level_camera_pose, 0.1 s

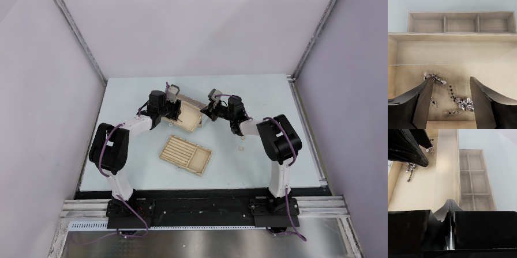R 16 850 615, -85 17 49, 49 -3 87, 0. L -121 870 635, 42 54 72, 87 -1 -50, 52. Camera 972, -3 86 51, 100 3 0
R504713404415517549549497587000 L470717409542554572587499450052

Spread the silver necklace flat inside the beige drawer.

R504715403414520548549499587000 L469717409542554573587499450052
